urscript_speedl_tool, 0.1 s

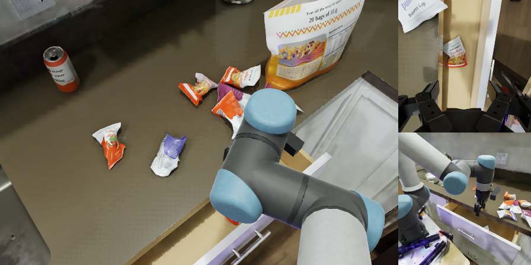R 104 706 293, 0 100 0, 68 0 -73, 73. Camera 746, 0 85 52, 100 1 0

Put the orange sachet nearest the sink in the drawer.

speedl(in_tool([-0.011, -0.028, -0.022, 0.00, 0.00, -0.07]), a=5)
rq_move(34)
